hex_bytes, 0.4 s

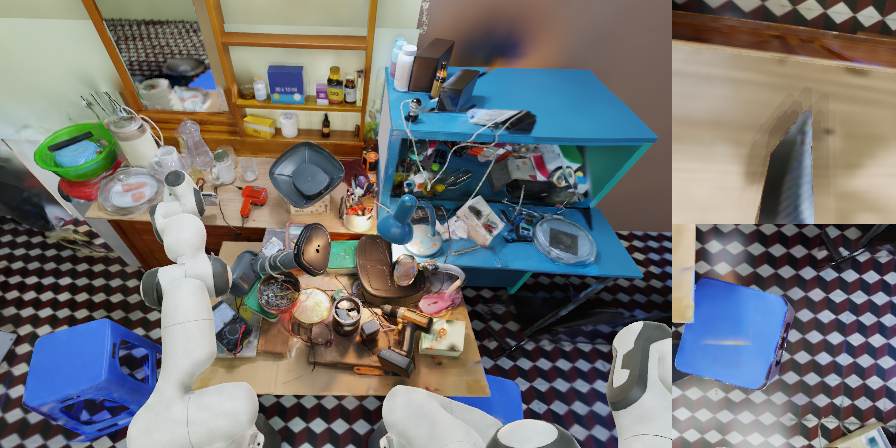R 692 803 169, 0 100 -1, 100 0 4, 23. L -571 1037 939, -13 91 39, -99 -9 -10, 27. Camera 1149, 1 78 63, 100 -2 0

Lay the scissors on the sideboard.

800800800800800800B0A8387F9872800800800AE5
